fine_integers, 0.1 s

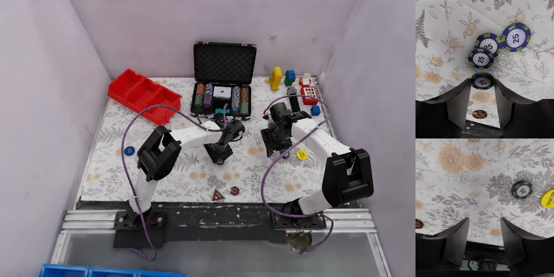R 253 -234 85, 22 6 -97, 24 -97 0, 49. L 248 -8 36, 21 12 -97, 48 -88 0, 38. Camera -184 24 935, 51 2 -86, 0 -100 -2
25346,-23448,8520,-30667,-3798,-3466,4916,24831,-815,3591,-29648,-7606,-3615,3819

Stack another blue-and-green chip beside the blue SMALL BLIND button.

26027,-18918,8655,-30572,-5379,-3767,4959,25448,1416,6787,-30140,-7187,-3669,2726
